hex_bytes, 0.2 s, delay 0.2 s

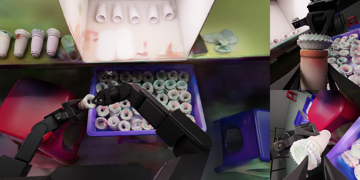R -148 782 310, -85 51 -9, 43 79 44, 29. L -196 810 309, 86 -12 50, 50 42 -76, 47. Camera 750, 3 91 42, 100 -3 0

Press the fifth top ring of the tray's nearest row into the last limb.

7F17F568A800800800B418297C07C08427BA7AFF96
